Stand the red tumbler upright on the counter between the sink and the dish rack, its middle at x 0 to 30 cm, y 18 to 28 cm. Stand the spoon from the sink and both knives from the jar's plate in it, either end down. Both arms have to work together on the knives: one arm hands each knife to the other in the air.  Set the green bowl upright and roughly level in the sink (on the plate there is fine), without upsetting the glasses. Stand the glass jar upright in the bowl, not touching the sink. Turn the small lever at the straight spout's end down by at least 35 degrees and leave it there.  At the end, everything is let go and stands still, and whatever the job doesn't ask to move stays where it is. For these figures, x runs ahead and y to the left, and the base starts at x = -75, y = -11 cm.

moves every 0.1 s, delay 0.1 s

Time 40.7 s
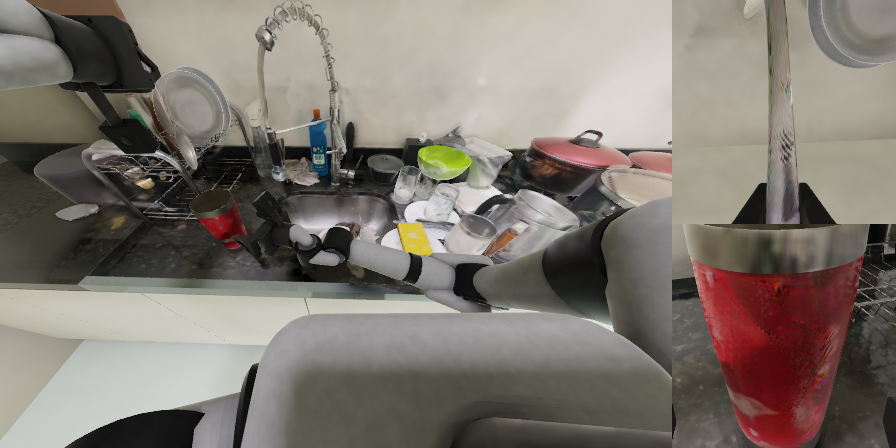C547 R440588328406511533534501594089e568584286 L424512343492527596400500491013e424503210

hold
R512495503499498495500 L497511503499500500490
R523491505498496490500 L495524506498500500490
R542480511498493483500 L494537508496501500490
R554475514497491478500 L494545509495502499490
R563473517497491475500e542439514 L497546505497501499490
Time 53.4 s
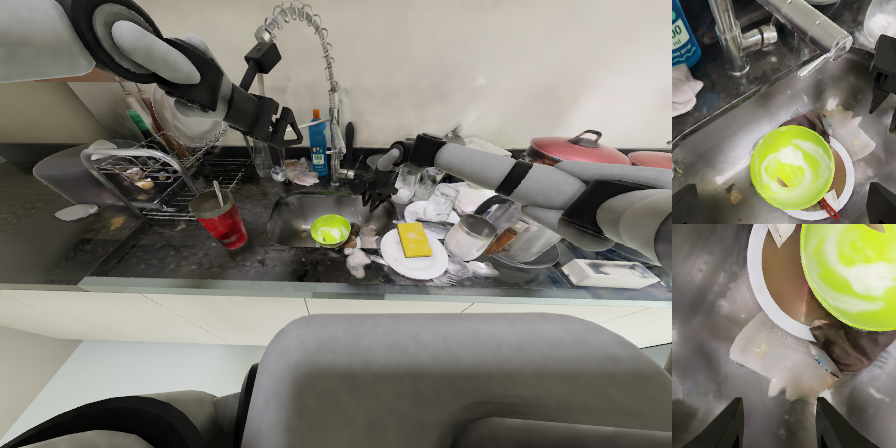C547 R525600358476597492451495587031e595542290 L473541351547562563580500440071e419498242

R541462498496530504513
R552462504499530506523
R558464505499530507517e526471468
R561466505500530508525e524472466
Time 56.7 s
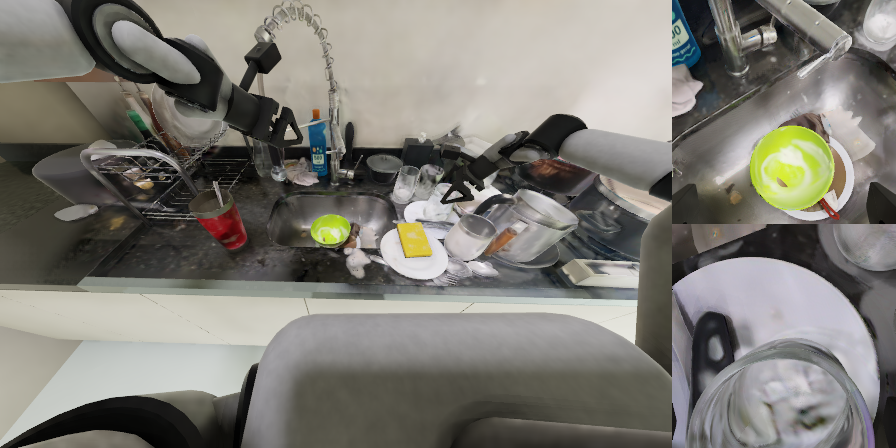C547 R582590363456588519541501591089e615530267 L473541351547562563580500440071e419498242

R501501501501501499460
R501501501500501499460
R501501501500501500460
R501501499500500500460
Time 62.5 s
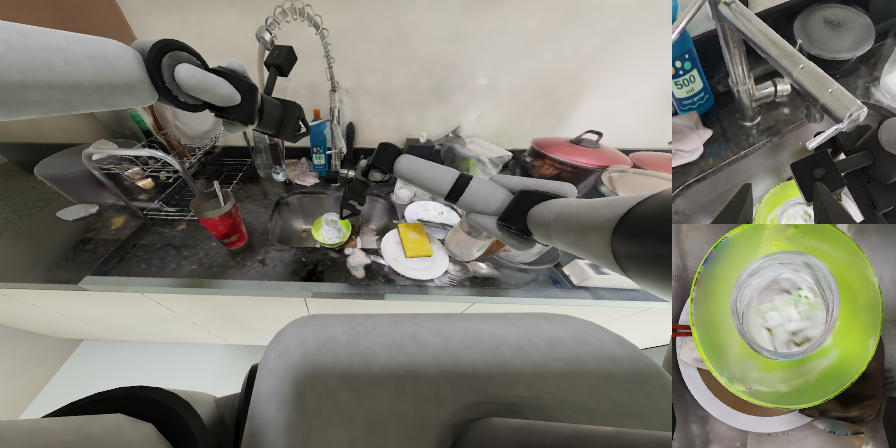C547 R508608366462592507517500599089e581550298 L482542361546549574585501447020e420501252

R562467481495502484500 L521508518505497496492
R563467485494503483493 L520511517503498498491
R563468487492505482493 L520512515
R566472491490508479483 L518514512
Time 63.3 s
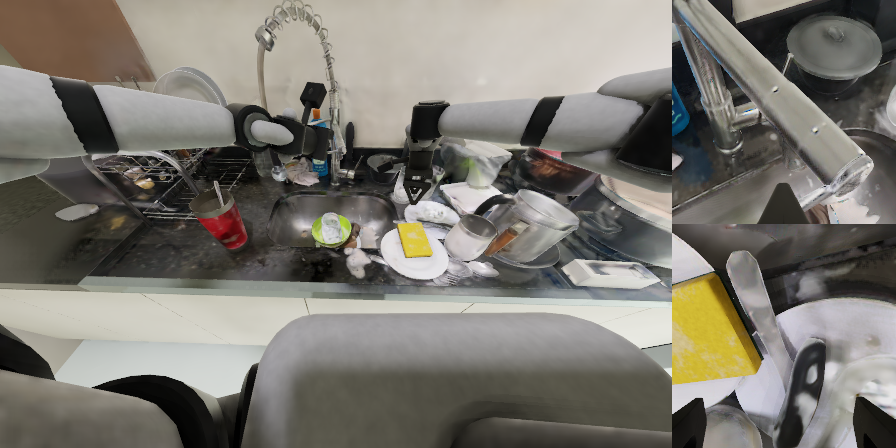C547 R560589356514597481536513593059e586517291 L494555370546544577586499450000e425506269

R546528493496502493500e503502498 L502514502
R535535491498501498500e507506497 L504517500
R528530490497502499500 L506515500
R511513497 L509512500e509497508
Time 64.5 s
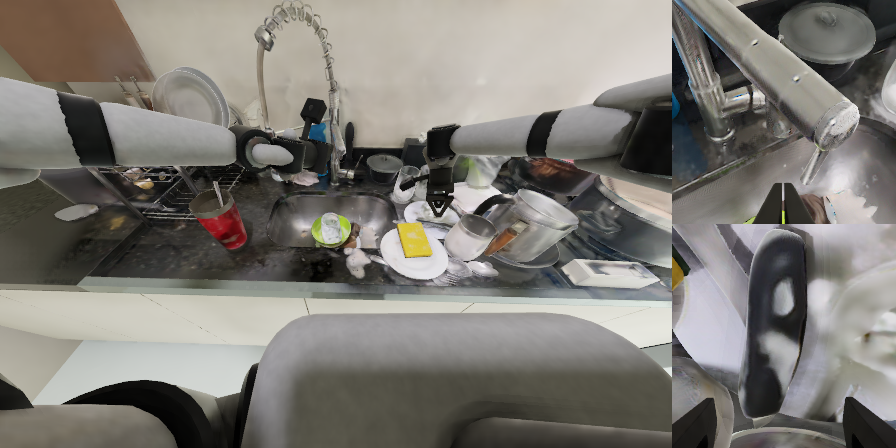C547 R579601352523594473541516590054e586516290 L492560365546544577586500449004e424504264

R498494503 L459469461496499503509
R500497501 L461468459496499504520
L460468460496499504514
L463470461496499503519
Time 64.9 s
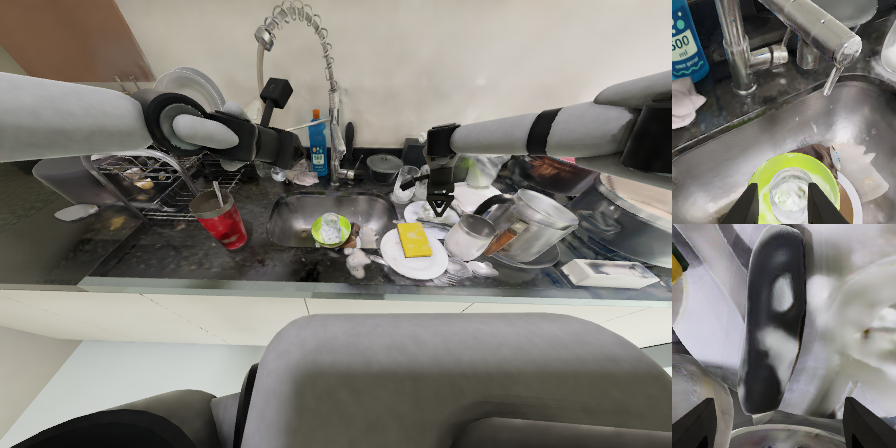C547 R579600353523594474540515590054e585516290 L477550350544551574586500449024e420499241

Re494493500 L465472462496498502513
Re494493500 L475478471497499502513
R500498501 L483482480498499501507
R500498501 L492489490
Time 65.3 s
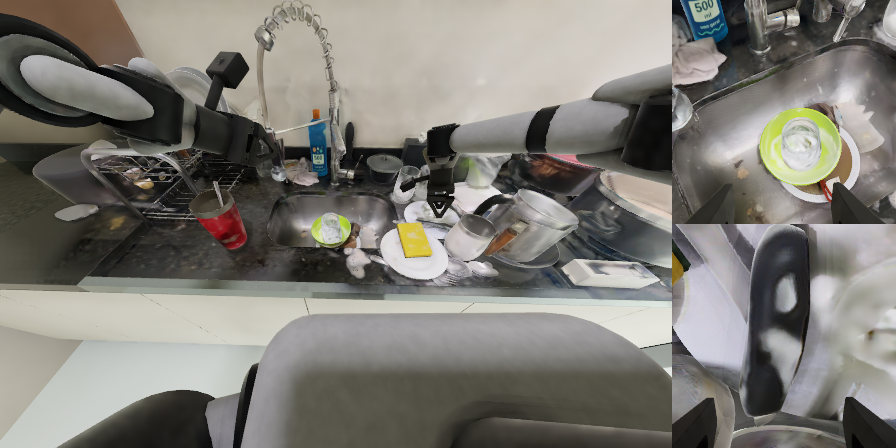C547 R579600353523594474540515590054e584515290 L464542337540558571587500451042e421500222

L498494496
L500497498
L501497498
L501497498
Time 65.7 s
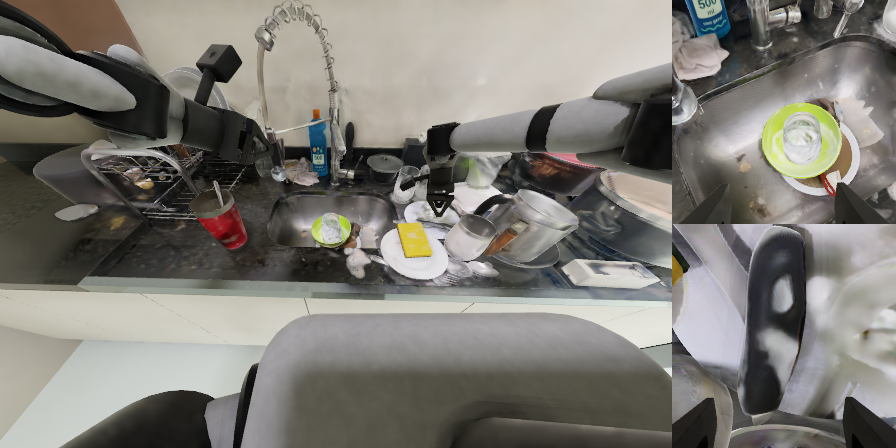C547 R579600353523594474540515590054e584514290 L463541335540558571587500451044e421500220

L501497498
L500497499
L500498499
L500498500
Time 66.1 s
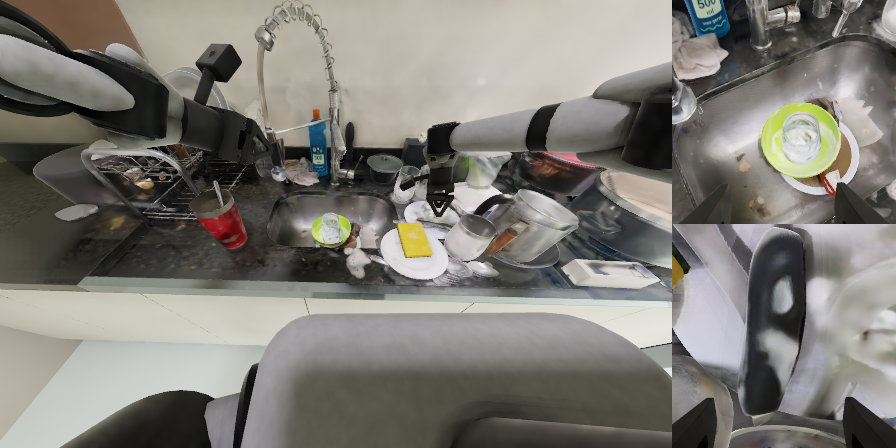C547 R579600353523594474540515590054e584514290 L463541335540558571587500451044e421500220

L500498500
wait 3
R502506497501504500500
R504513493501507500500
R506519490500509501500
R507525487499509501500
R506521490499506501500
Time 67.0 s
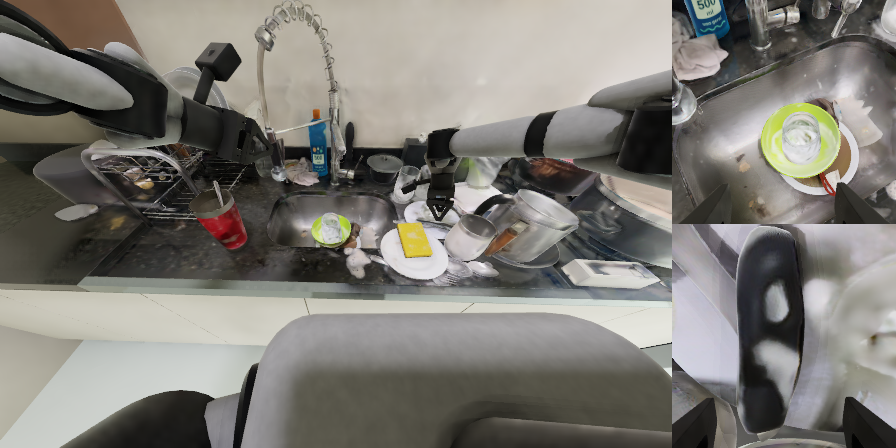C547 R581604351521594474548513587054e585516290 L463540335540558571587500450044e421500220

R504517492
R502514494
R502513494
R501508495
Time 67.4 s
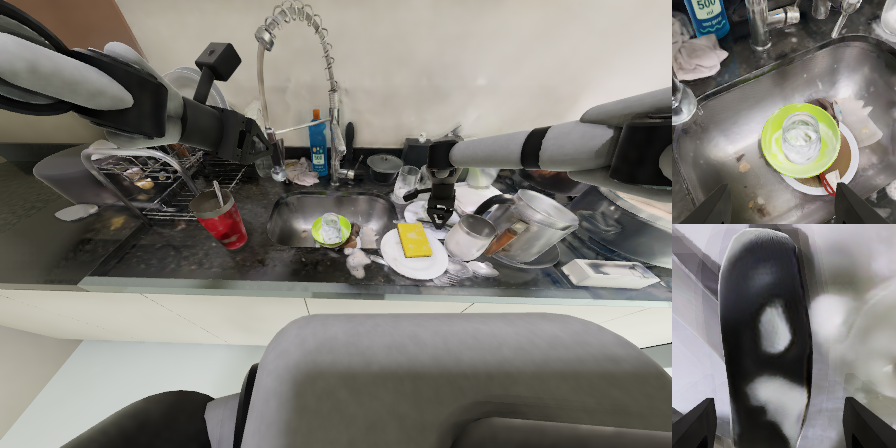C547 R582611349520594473550513585054e586520291 L463540335540558571587500450044e421500220

R501503497
R500500499500501500460
R500500499500501500460
R500500499500501500460
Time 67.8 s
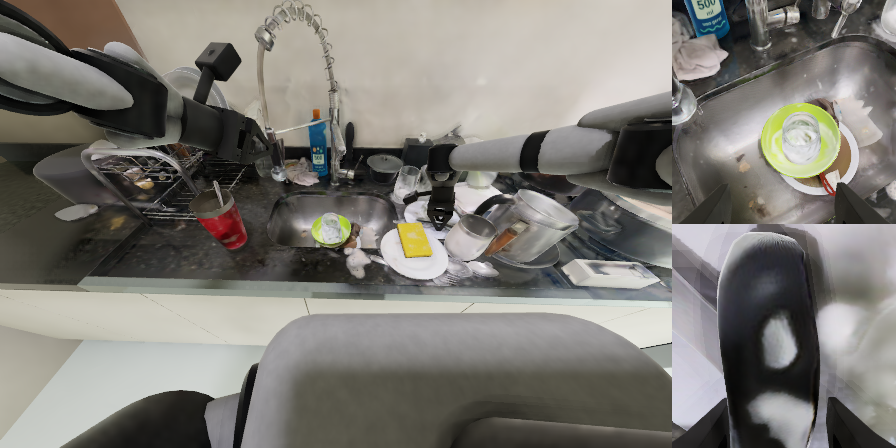C547 R582612348520594473550514585035e587521291 L463540335540558571587500450044e421500220

R500501499500501500470
R500501499500501500470
R500501499500500500470
hold
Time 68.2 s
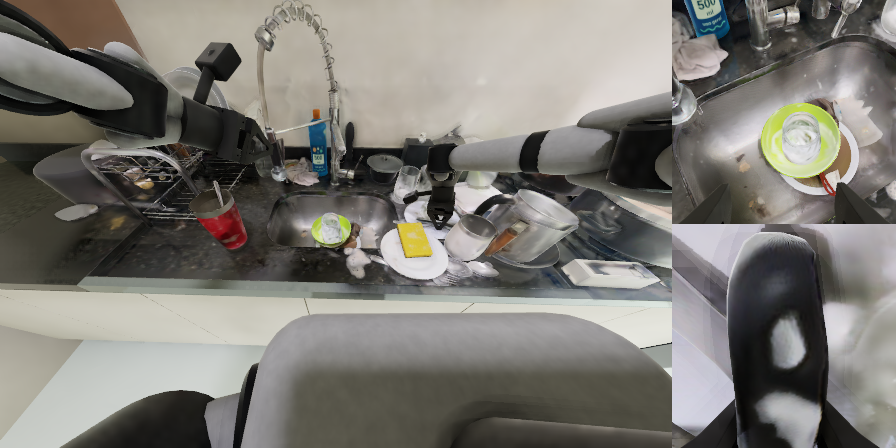C547 R582612349520594473551513585030e587521291 L463540335540558571587500450044e421500220

hold
hold
hold
R495492503
R489483508
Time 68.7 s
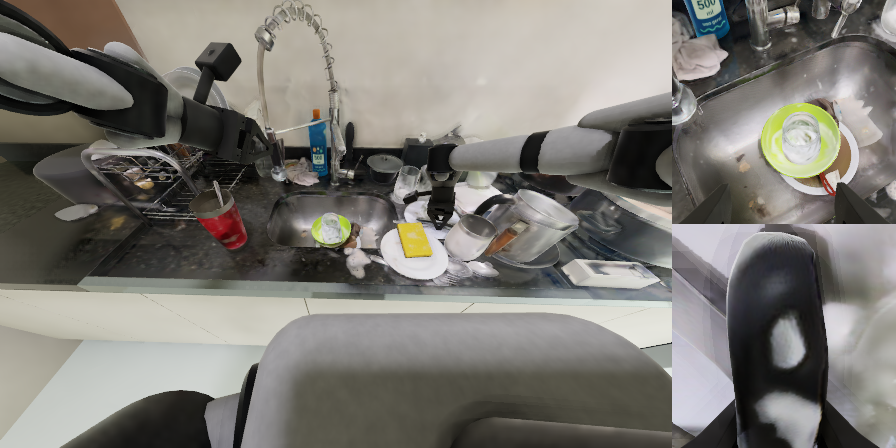C547 R582612348520594473551513585030e586521291 L463540335540558571587500450044e421500220

R476475515
R465469523
R456461522504499505490
R451456517506498511490
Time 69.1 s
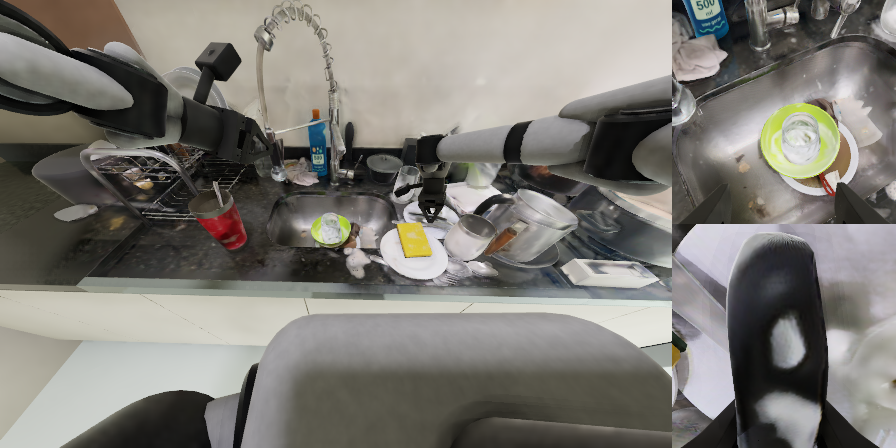C547 R573606353518594472551515585030e581519293 L463540335540558571587500450044e421500220

R451450510508499515490
R453449506509499517490
R454450504511499518490
R454452502511499518490
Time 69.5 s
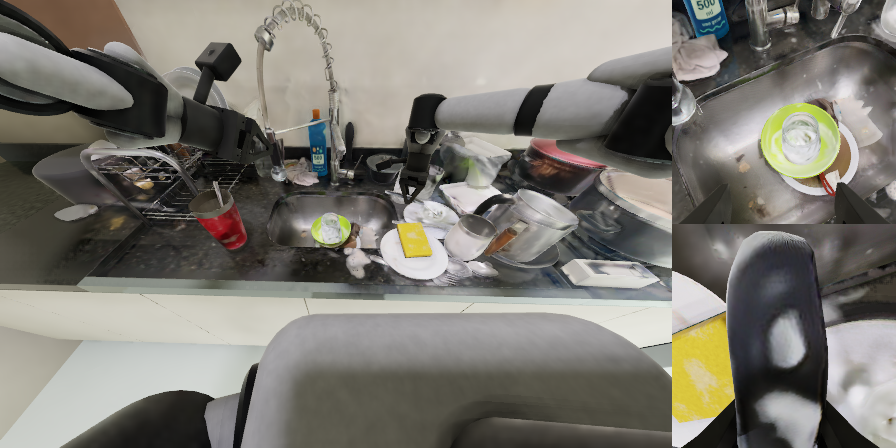C547 R551589356496598482545518588030e582514292 L463540335540558571587500450044e421500220

R451458497511499521490
R447464494511499523490
R449476488510499524490
R450482485511499525490
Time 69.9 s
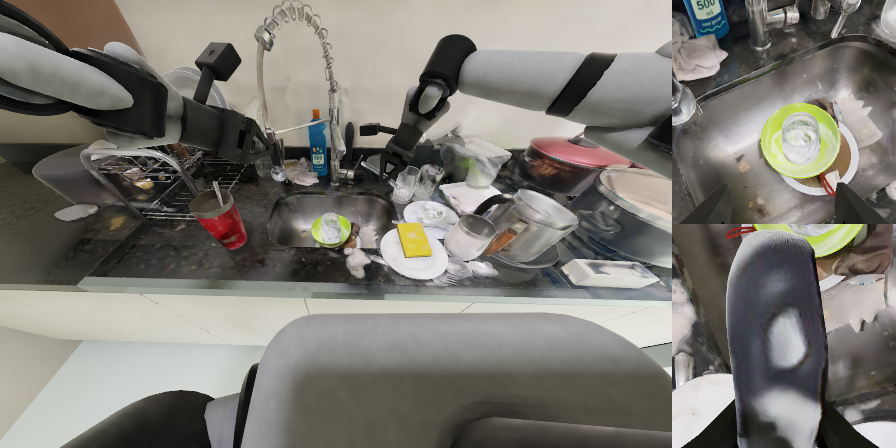C547 R528572355465594498537515592030e590515288 L463540335540558571587500450044e421500220

R448484485511498525490
R447484486511498525490
R445485487511498526490e509544503
R443486488511497526490e503548505
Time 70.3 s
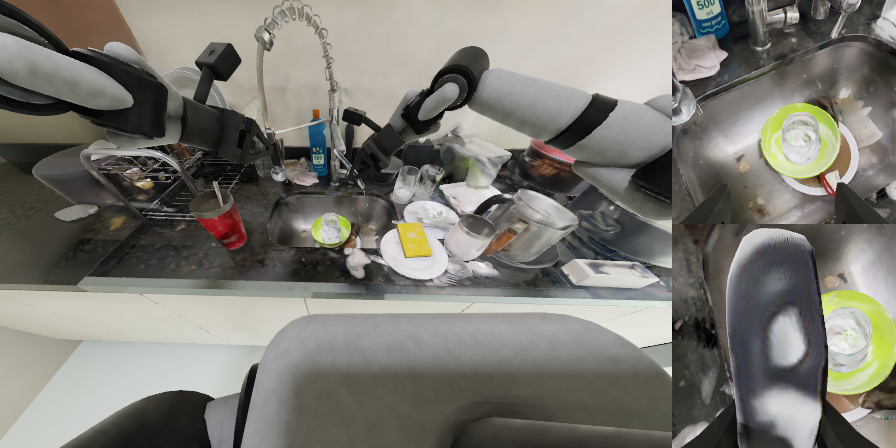C547 R505564349434574511529512595030e597529288 L463540335540558571587500450044e421500220

R441492490510497526490
R437493488511496527490
R439493490511497525490
R444496491510497523490
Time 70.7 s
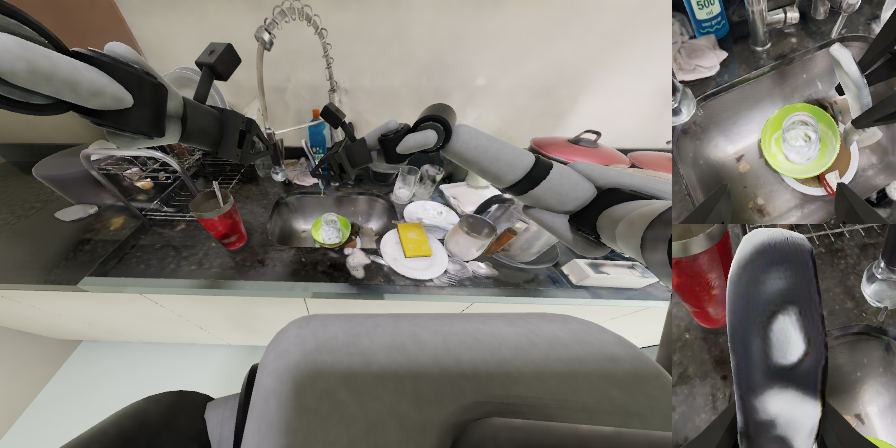C547 R482560346411542519523505597030e595548290 L463540335540558571587500450044e421500220

R458494494508498517490
R471495496505499512490
R486497500503500505490
R494496501
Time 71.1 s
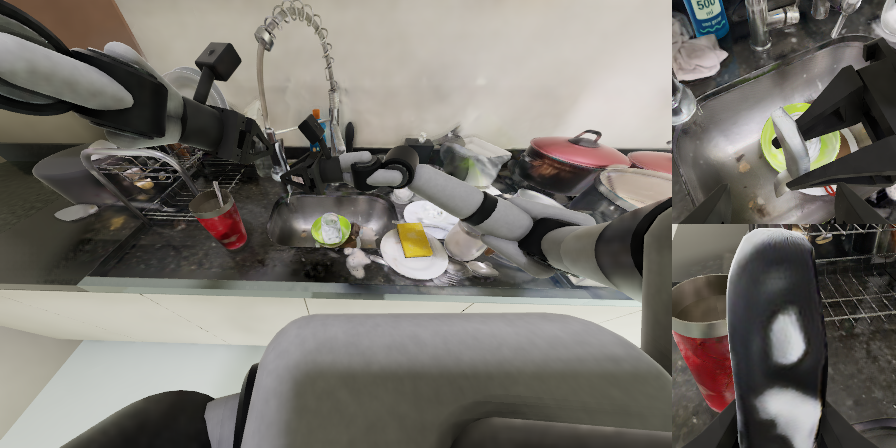C547 R467560343404521519520501598030e588561291 L463540335540558571587500450044e421500220

R499496501
R500497501
R499497501
R499497501
R499498501
R500498500
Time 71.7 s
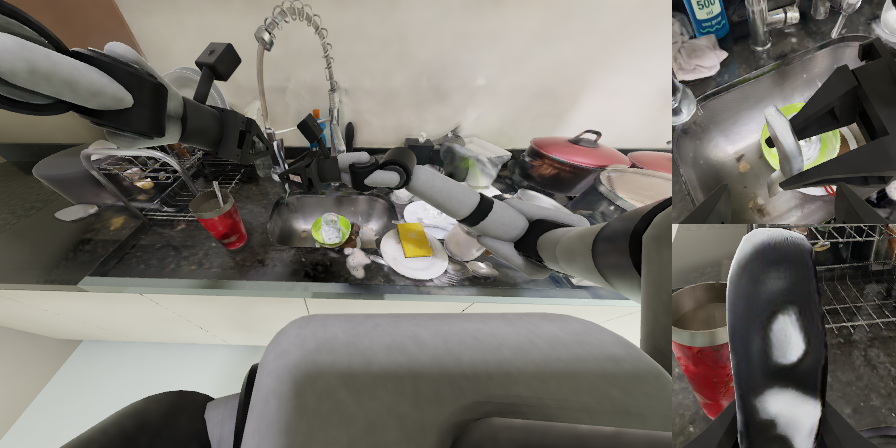C547 R466560343404520519520501598030e587562291 L463540335540558571587500450044e421500220

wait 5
L505506508
L510512516
L514517522500501500500
L515523524
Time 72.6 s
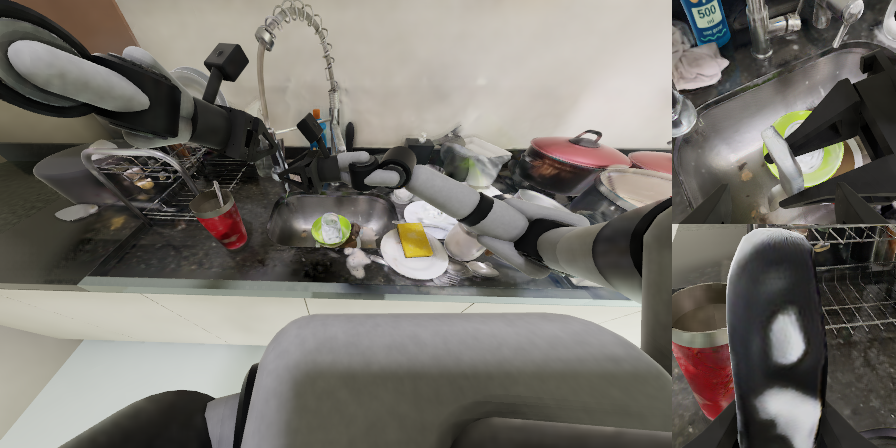C547 R466559344404520520520500598030e587562292 L466541339541557571587501450044e421499224

L513521522499500500460
L512520519499500500460
L506512511500500500470
R499498499 L504507504499500499482
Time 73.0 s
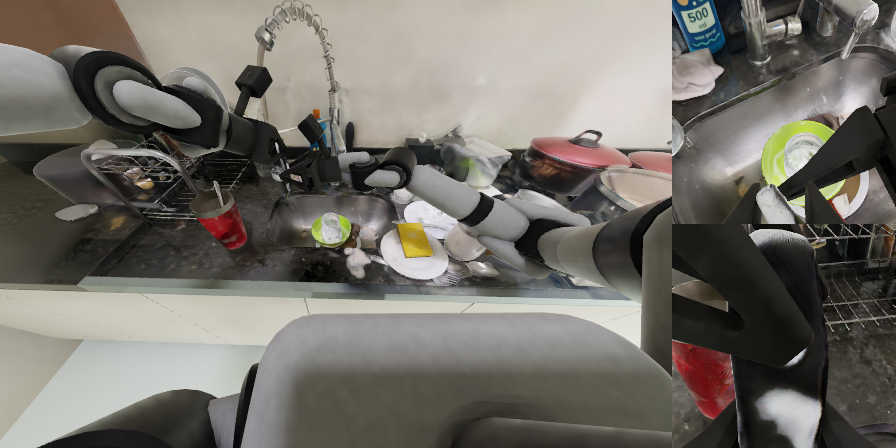C547 R467560345404521521521500598030e588562291 L470548346541557571586501449018e420498235

R497495496 L501503501499500499483
R497495496 L502503500499500500483
R497495496 L501503501
R497495496 L502503501
R497495496 L502503501
R497495496 L502503500
R497495496500498501520 L502503500
R497495496500498501520 L502503501
R497495496500498501518 L502503501
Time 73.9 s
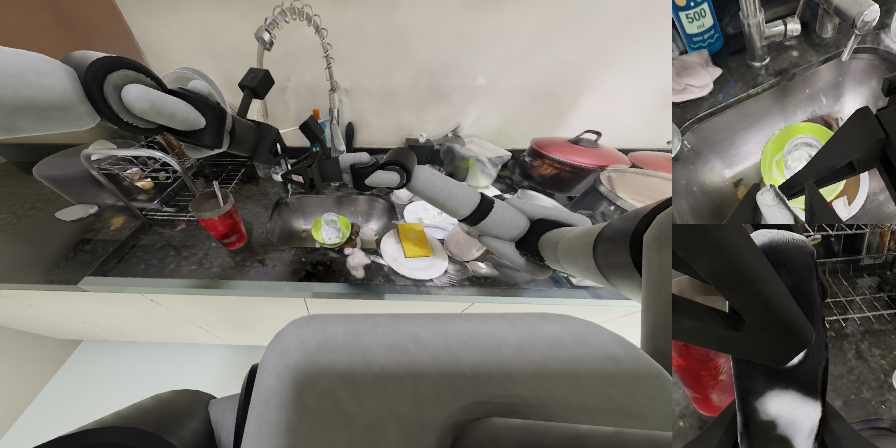C547 R467560344404521520521500598038e588562291 L471548347541557571586501449017e420498236

R501500502 L501503500500499499484
R504505504 L499501500500499500492
R503503504 L499500500500500500492
R502503503 L499499500500500500492
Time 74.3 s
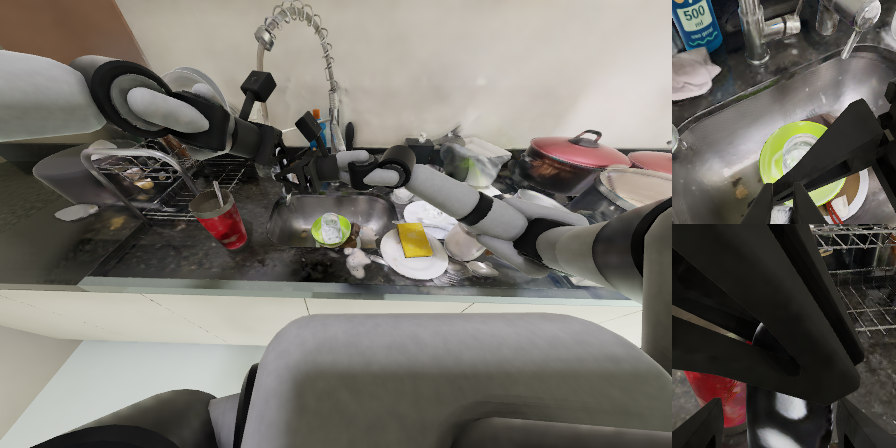C547 R466558343404519519519500598048e587562292 L471549347541557571586501450008e420498237

R502502502
hold
R511498498
R520495496
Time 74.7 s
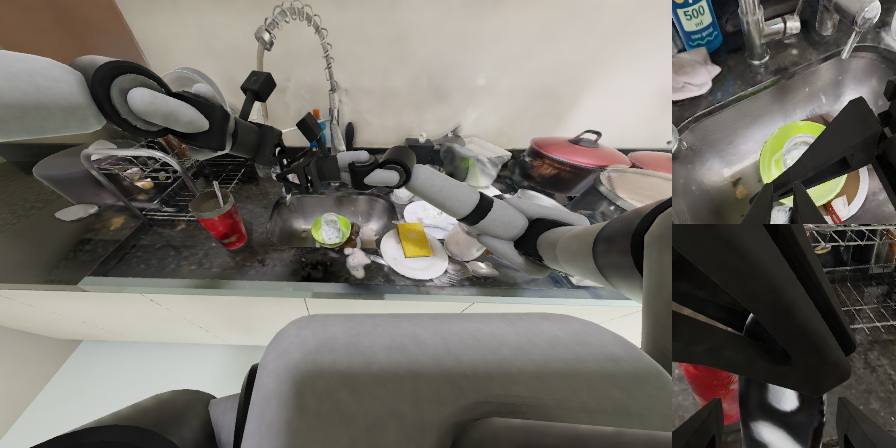C547 R467559343404520519519500598048e588562291 L471549347541557571586501450008e420498237

R532492494 L491493502
R537492493 L482486504
R533496494 L470475503501501500492
R525498496 L463467501
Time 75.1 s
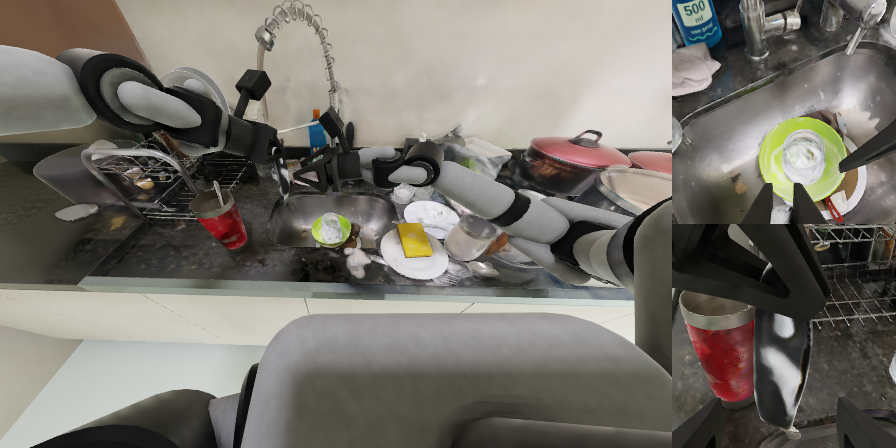C547 R478556341404520519519500598048e597558286 L467548347542559569586499448008e420498235

R513500498 L460459491502503501492
R504499499e505489497 L461455482501505501492
Re503489500 L454461479501504500492
L447469480502502500492
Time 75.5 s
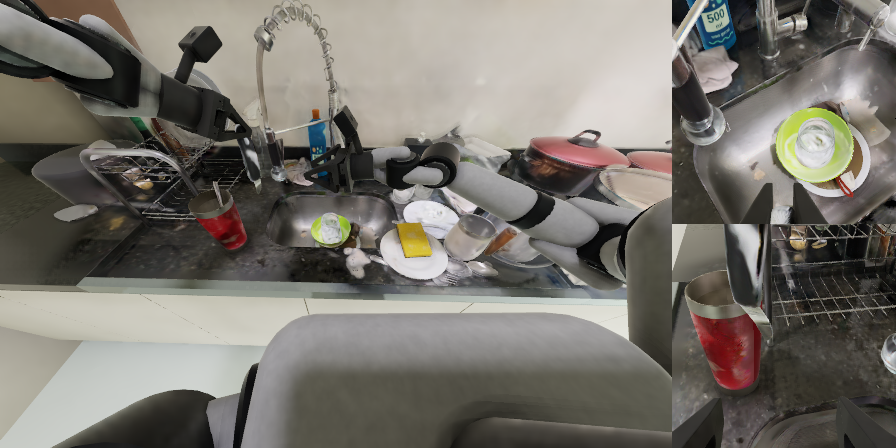C547 R483556339404520518519501598048e602555283 L453535343547559566582499443008e421498226

R501498502 L445484482
R501498502 L446491484
L460494489
L471495493
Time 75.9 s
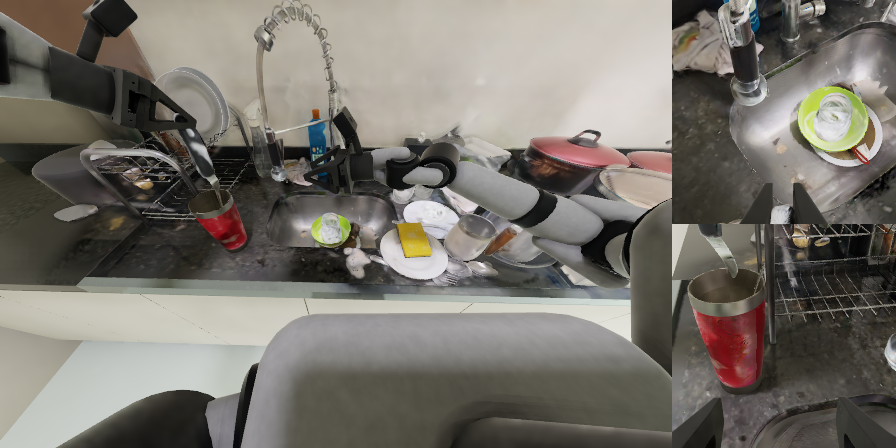C547 R483556339404520518519501598048e602554283 L432530337547559566582499442008e421500218

Re502490500 L487495497
R501499501e502490500 L496496499
L499496500
L499496500
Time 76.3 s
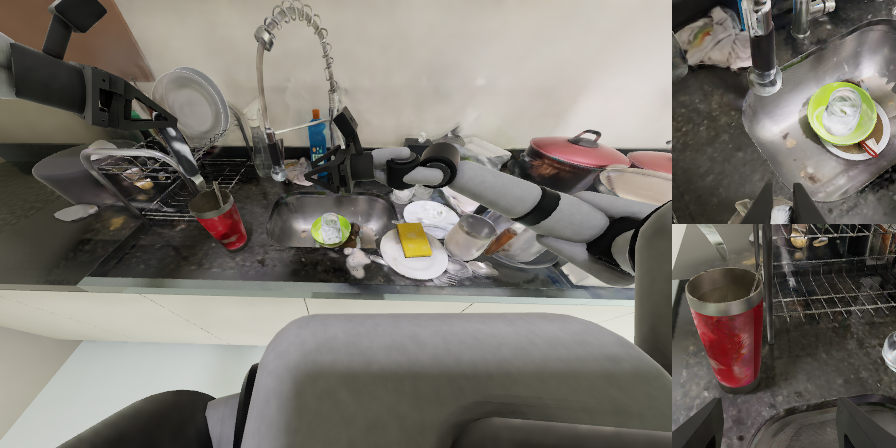C547 R483556340404520519519500598048e602552283 L428529335547558567582500442008e421501216

L499497500
L499498500
hold
R500498500
hold
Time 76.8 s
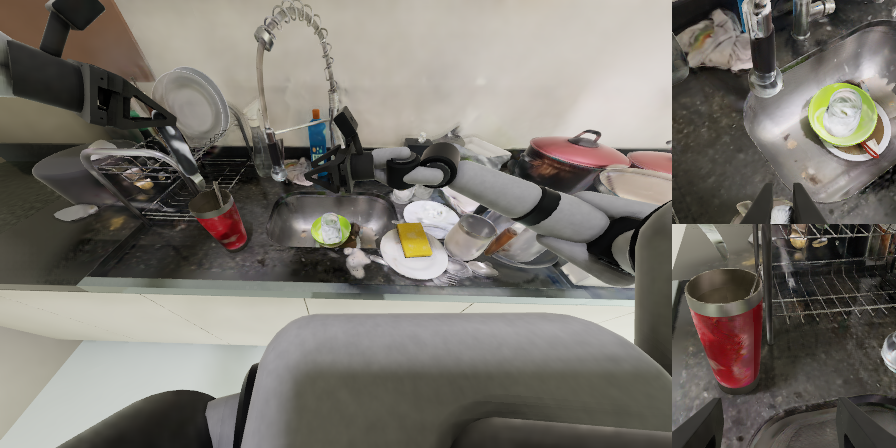C547 R483556340404520519519500598048e603552282 L428528336547558567582500442008e421501216

hold
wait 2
R512502501499501495500 L500511499
R524506501497501489500 L500524499
R544512502496502480500 L499540498
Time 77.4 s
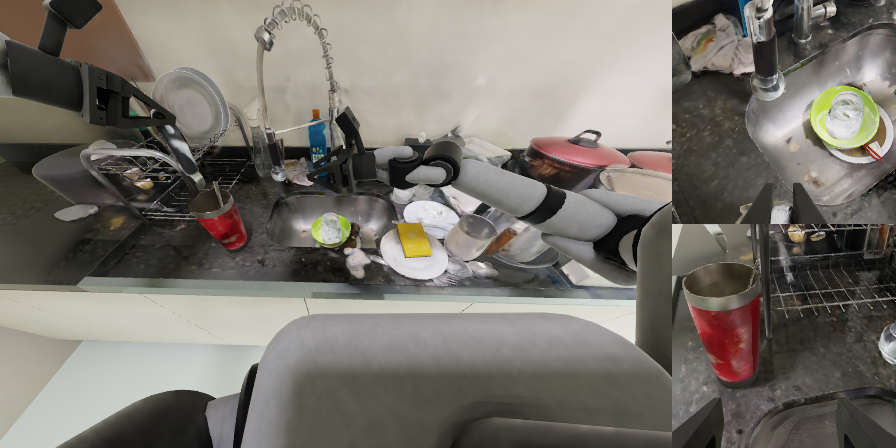C547 R486557340405524519520502598048e604548281 L427529336547557568581501442008e421501216

R556512502495501476500 L499547499
R564514503495502472500 L500547499
R565516503494502471500e508448478 L501547499
R562516506494500470500e500457487 L501544498
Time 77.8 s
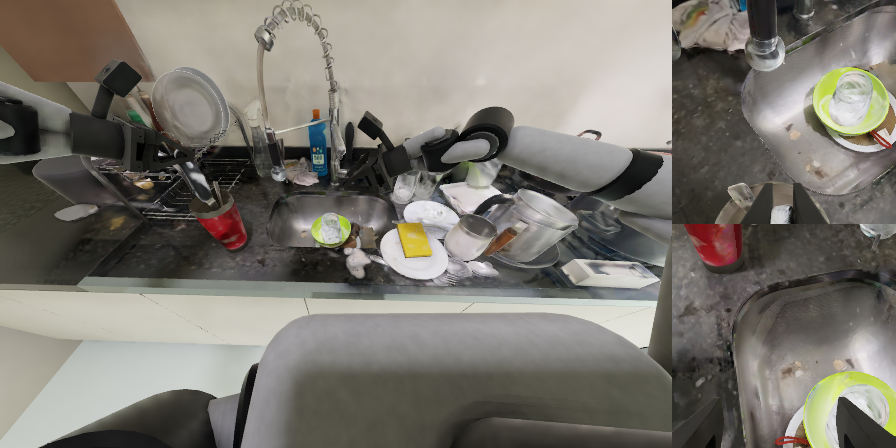C547 R507564341419556518523502597048e610532274 L427547335547557567581501442008e420503216

R560516508493498469500 L500541498
R551515510493496471500 L501533499
R543515509492494473500 L502528500
R537516511491493473493 L502523501
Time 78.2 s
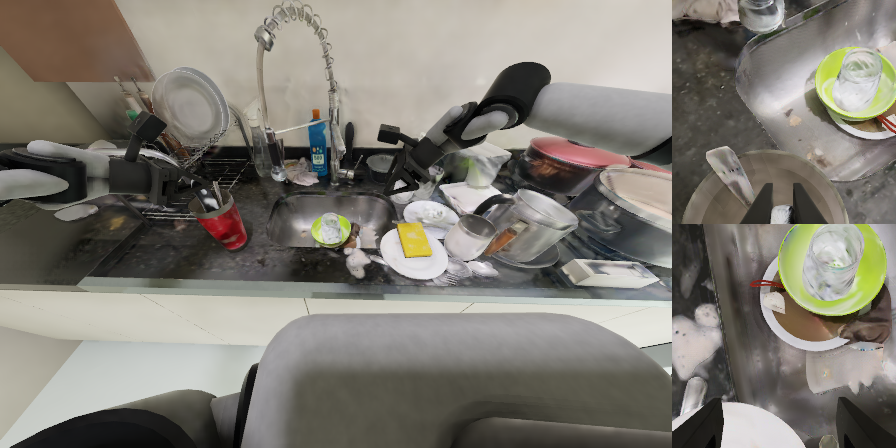C547 R532572344450586508521503598048e608520273 L426561334547557568582500443008e420503219

R534516513491492473493 L502522501
R530514514491491473492 L501514500
R530513514491490474500 L501506500
R531515515491490474495 L501500501500500500524
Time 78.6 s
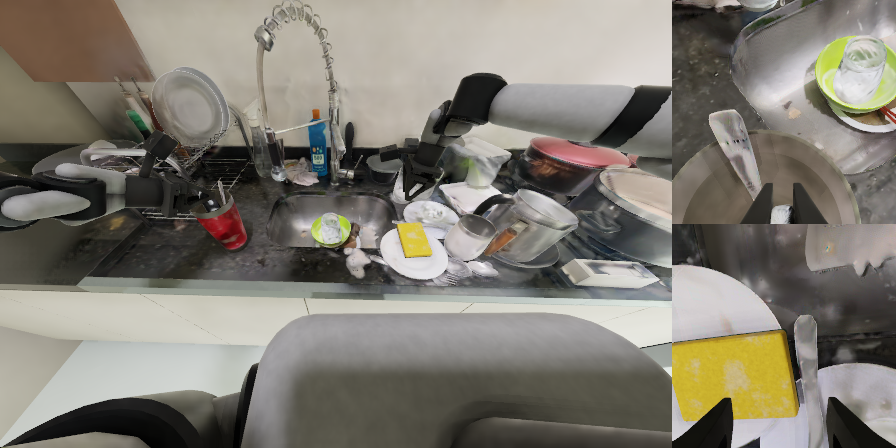C547 R549581349487599492513510599039e599516280 L427568334547557567582500442008e419504221

R533518514491491474500 L501500501500500500524
R534530506494494483500 L501499501500500500520
R535540500497496492500e498506503
R532537497499499497500e504506498 L497490495
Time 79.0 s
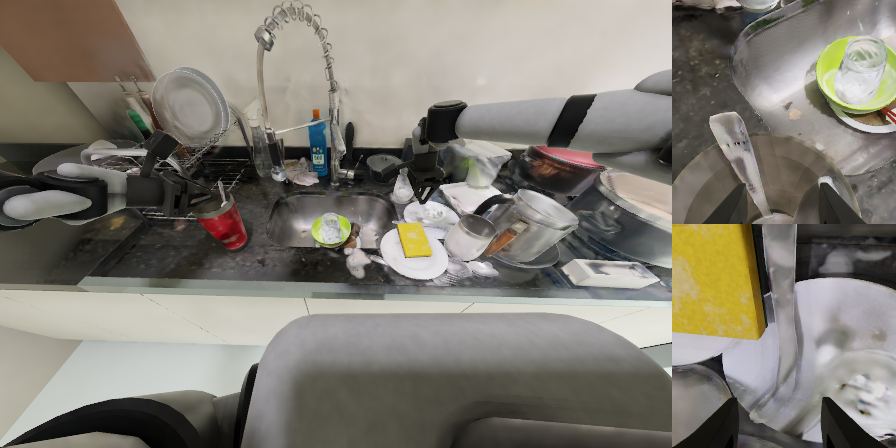C547 R563591354517597483506516599035e591515286 L427568335547557567582500442030e419504221

R526529495 L494480490
R508510500 L491466483
R501503500 L490454481
L508451488501499500500
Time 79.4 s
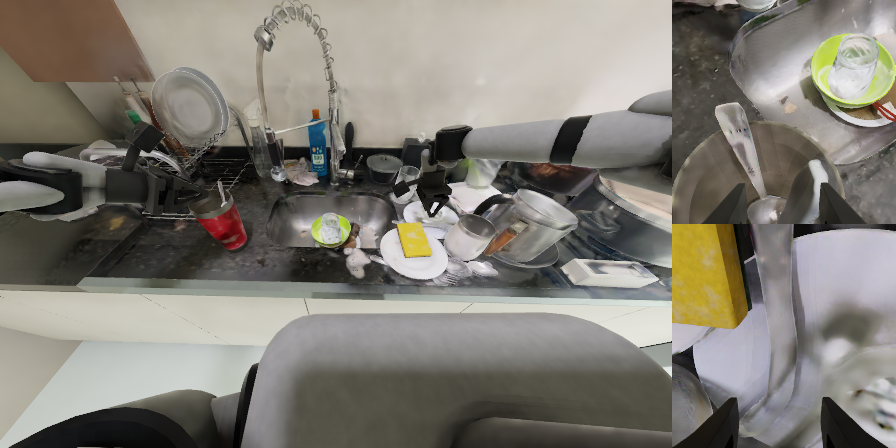C547 R572601352520596481506518598035e593517285 L424561330547558566582499442030e420504216

Re495495502 L527456494500498500500
Re494494502 L547462502501498500507
R499498500 L553467507501498500507
R498496502 L555472508500498499508
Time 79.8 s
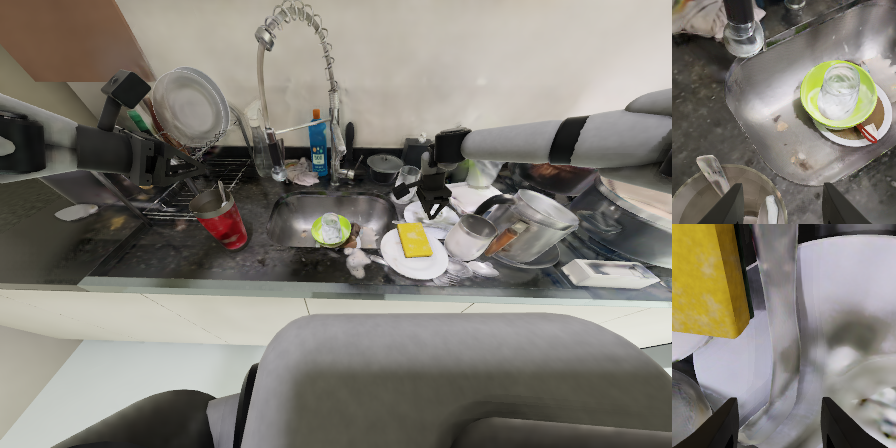C547 R572602351519596480507519598035e592517286 L435546329544558568584500446034e422505209

R499497501 L557472509500499500505
L554473508500499500506
L552475507500499500500
L539482505
